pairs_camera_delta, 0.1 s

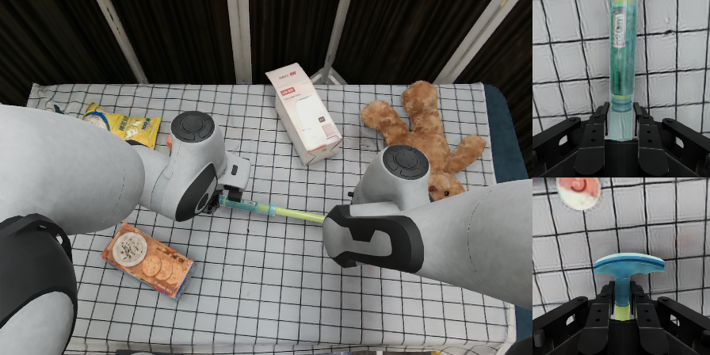R 214 112 825, 0 42 91, -19 89 -41, 16. L -123 50 849, -2 40 91, -19 90 -40, 24. Camera 846, 1 -38 -92

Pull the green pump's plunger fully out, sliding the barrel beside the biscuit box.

R: position x=+30 y=+36 z=-14 rotation rx=+2.1 ry=+0.2 rz=+0.5 grip=-16 | L: position x=-47 y=+15 z=-10 rotation rx=+1.5 ry=+0.7 rz=+0.3 grip=-24
